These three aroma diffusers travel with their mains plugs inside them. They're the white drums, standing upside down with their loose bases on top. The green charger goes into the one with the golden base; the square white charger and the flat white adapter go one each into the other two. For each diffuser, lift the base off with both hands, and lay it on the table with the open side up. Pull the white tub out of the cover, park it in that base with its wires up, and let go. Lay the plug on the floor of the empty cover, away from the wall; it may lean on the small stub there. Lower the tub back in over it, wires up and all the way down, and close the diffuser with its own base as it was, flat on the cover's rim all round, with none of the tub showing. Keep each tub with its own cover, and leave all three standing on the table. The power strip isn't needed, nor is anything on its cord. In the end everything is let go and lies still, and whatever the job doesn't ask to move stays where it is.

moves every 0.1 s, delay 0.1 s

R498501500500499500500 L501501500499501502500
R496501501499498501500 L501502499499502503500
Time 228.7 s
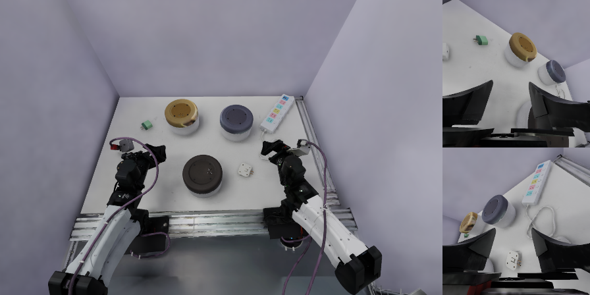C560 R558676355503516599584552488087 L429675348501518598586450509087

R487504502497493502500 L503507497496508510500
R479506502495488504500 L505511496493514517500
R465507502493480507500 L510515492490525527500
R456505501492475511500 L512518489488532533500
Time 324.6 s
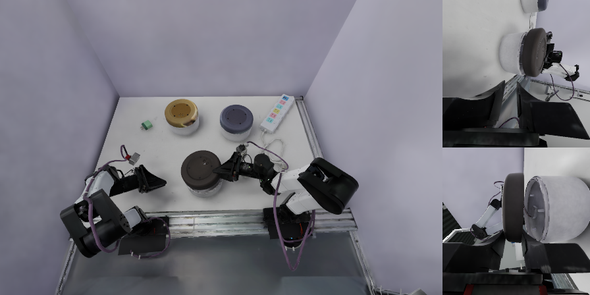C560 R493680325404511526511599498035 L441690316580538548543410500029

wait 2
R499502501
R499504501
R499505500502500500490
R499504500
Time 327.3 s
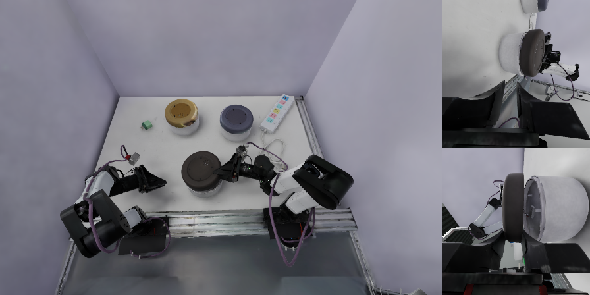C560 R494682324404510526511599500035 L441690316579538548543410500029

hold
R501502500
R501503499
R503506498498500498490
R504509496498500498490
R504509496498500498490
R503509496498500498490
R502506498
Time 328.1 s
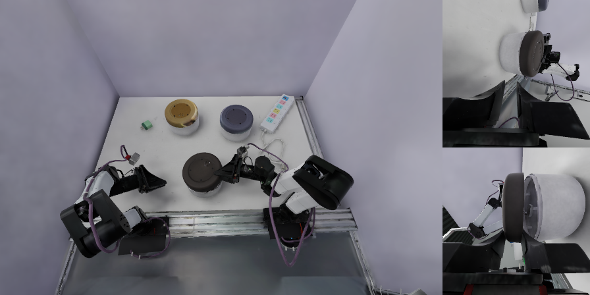C560 R494683324404511526512599499035 L441690316579538547543410500029

R502506499
R502506499
R502506499
R501506498
R501506498
R501506499
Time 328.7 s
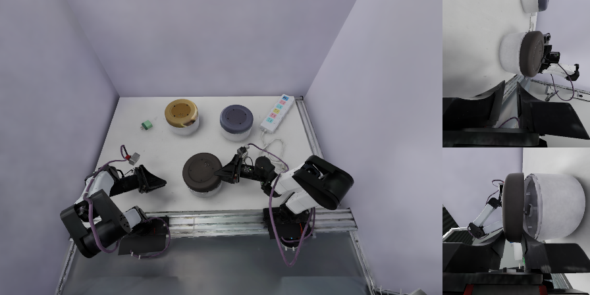C560 R495683323404511526511599500035 L441690316579538547543410500029

R501506499
R501506499
R501506499498500498490
R501506500
R501506500
R501506500
R500506499
R500505499
R500505499
R501505500
R501505500
R501505500
R500505499
R500505499
R500505499
R500505499
R500505499
R500505500
R499504500
R498503501
R497501501
R495501501
R496501501
R496500501
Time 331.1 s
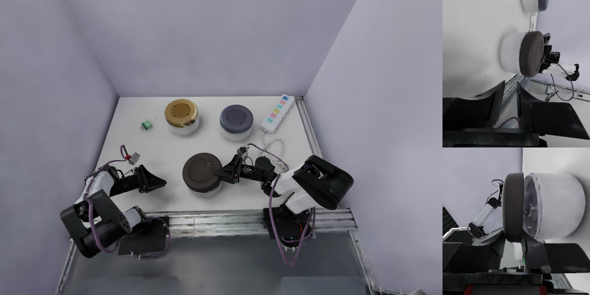C560 R495684323404512525512599499035 L441690316579538547543410500029

R497497502
R497496502
R496496502
R496496503
R497496503
R497496502
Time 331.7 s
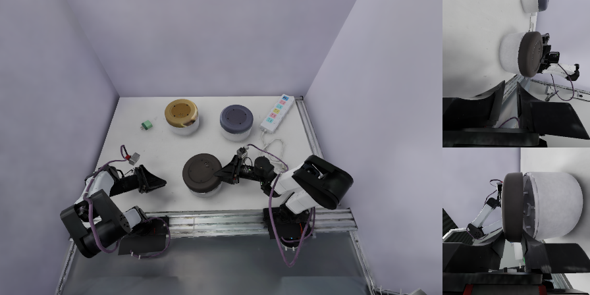C560 R494685323404513525513599498035 L441690316579538547543410500029

R498497502
R499497502
R500497502
R500497502
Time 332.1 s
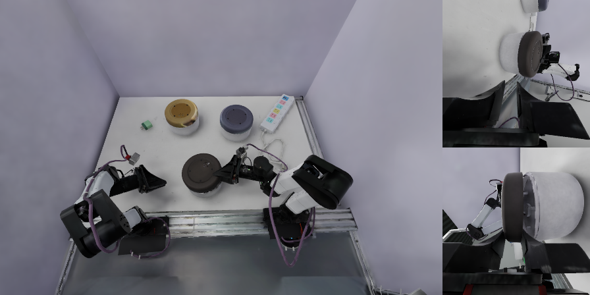C560 R494685323404514525514599498035 L441690316579538547543410500029

R500497501
R500497501
R501497501
R502497501
R503497501
R504497500
R505498500
R506498498501500501509
R507498497
R509497497501500501514
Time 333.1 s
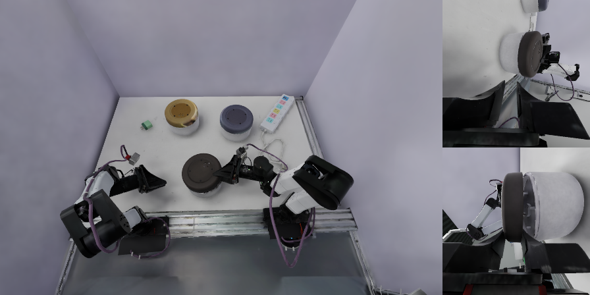C560 R494685323404514525514599497036 L441690316579538547543410500029

R511494496502499502505
R512489496503499503506
R512488494504498504500
R513486493505498504506
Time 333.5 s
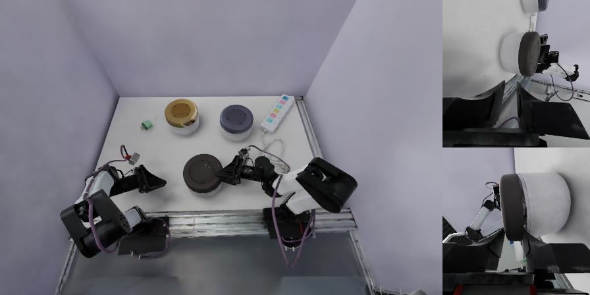C560 R497687324406519527518598494043 L441690316579538547543410500029

R514485491505497504505
R517484490505497503508
R520485489504496502505
R521485488504496502508
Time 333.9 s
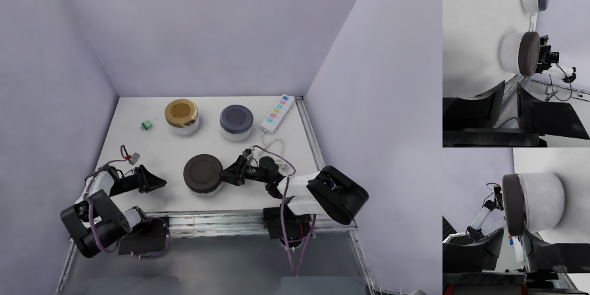C560 R501686323406520528519598493050 L441690316579538547543410500029

R521484487504495502505
R516487486504495503505
R511490487504494503500
R505493488503494503500
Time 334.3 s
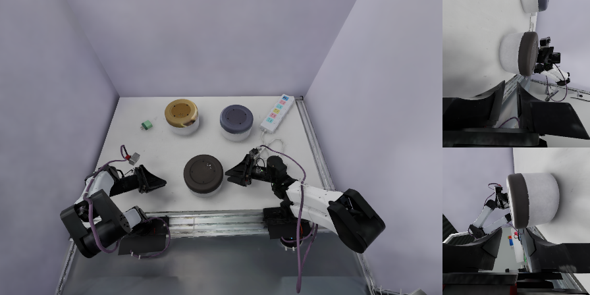C560 R507684322407521529520598493057 L441690316579538547543410500029

R502492491504495503500
R501487494506495505500
R500484495508496506500
R499483496509496506500
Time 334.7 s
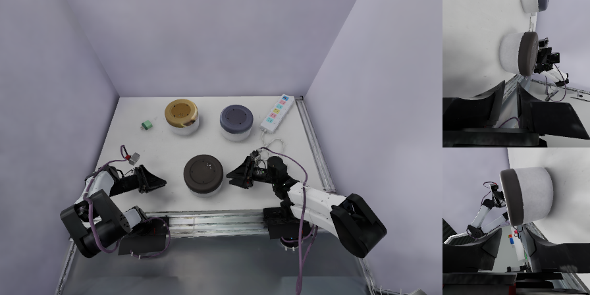C560 R508686320407525527523597489057 L441690316579538547543410500029

R499483497509496506500
R499483498509497506500
R499485499508498506500
R499487501507499505500
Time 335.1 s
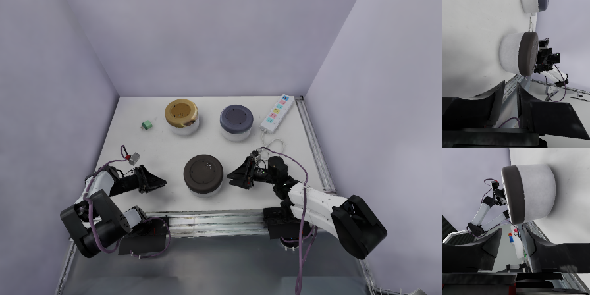C560 R509685319406523525522597491057 L441690316579538547543410500029

R498488502506499504500
R498490503505500503500
R499493502503500502500
R499496502
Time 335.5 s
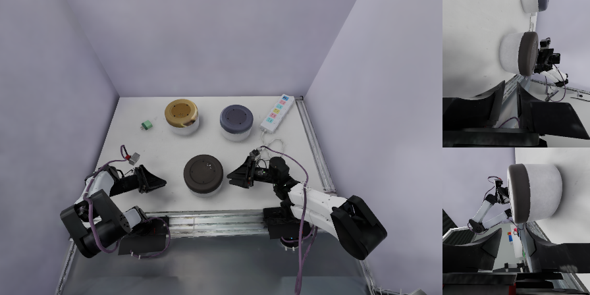C560 R508683319405519524518598496057 L441690316579538547543410500029

R499498502
hold
hold
hold
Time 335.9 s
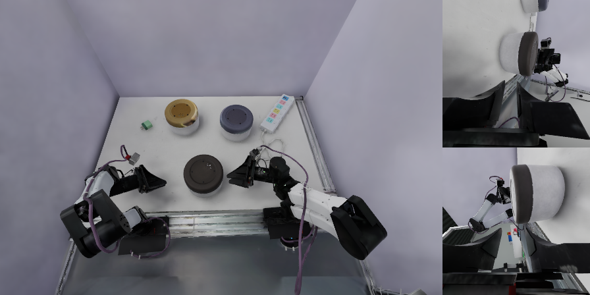C560 R508682319405517525517598497057 L441690316579538547543410500029

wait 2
R501500504501501499500 L498499503499500499500
R501501508502502498500 L497498506
R504502522508504493500 L492494521496501498500
R506504535513505488500 L486489536495501497500
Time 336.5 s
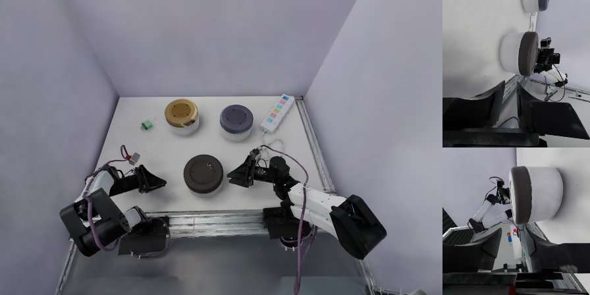C560 R508682320405518526518598498057 L440690317580538547542409501029

R506500552521504482500 L479487561493501496509
R504500560526501478500 L476488575491500495509
R496497564531495475505 L475490587491498495512
R490495564534491473505 L475491592492496494506
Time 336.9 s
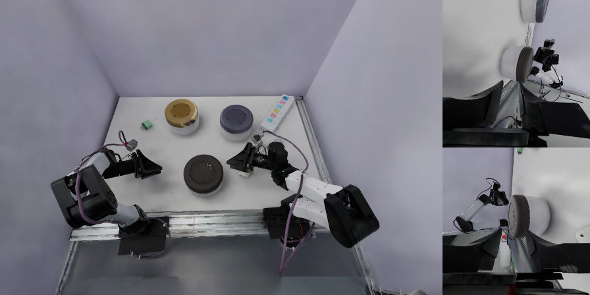C560 R509679337409524535531594516058 L434687334582538542539408507038

R479493563536487473505 L477492594493494494509
R472492563537485474500 L478492595494494493505
R463497562537483475500 L479492596496493492508
R455501559536481475500 L480491596497493491505
